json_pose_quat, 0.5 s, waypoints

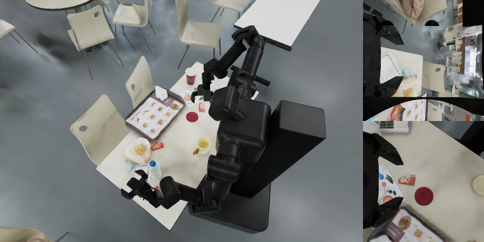R 221 -347 60, 0 1 -100, 95 32 0, 108. L 480 336 114, 78 -24 -59, -27 -96 2, 108. Camera 92 585 1312, 15 -50 -85, -96 -29 0
{"right": {"position": [0.221, -0.347, 0.060], "rotation": [0.005, -0.583, -0.812, -0.004], "gripper": 0.108}, "left": {"position": [0.480, 0.336, 0.114], "rotation": [0.074, 0.883, -0.117, 0.449], "gripper": 0.108}}

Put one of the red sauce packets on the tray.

{"right": {"position": [0.219, -0.354, 0.058], "rotation": [0.002, -0.587, -0.810, -0.001]}}
